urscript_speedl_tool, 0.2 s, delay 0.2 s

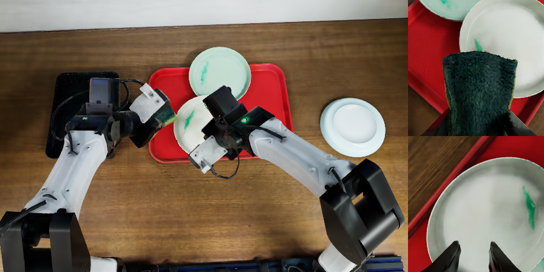R 23 816 305, -27 93 24, -69 -37 63, 23. L -125 768 340, 48 77 42, 67 -1 -75, 36. Camera 901, -1 93 36, 100 1 0

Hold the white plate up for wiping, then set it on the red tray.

speedl(in_tool([-0.048, -0.080, 0.131, -0.03, 0.03, 0.01]), a=5) # right
rq_move(189) # right
speedl(in_tool([0.000, 0.000, 0.000, 0.00, 0.00, 0.00]), a=5) # left
rq_move(185) # left
